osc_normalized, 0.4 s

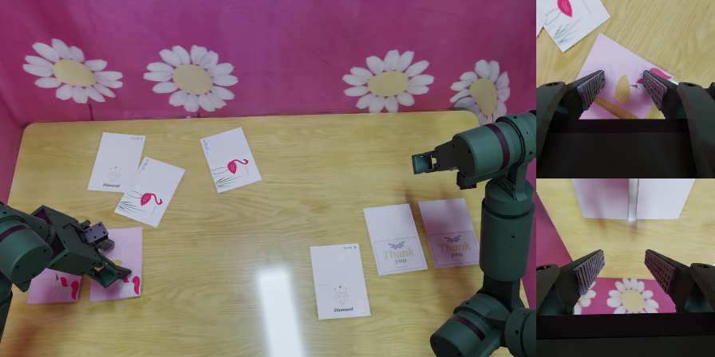R 472 -316 113, 37 1 -93, -3 100 0, 61. L 379 294 21, 13 -22 -97, -87 -50 0, 59. Camera 54 36 929, 46 -4 -89, -10 -100 0

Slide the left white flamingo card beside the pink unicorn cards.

[0.000, 0.000, 0.000, 0.000, 0.000, 0.000, -0.42, -0.014, 0.018, 0.122, 0.000, 0.000, 0.000, -0.41]
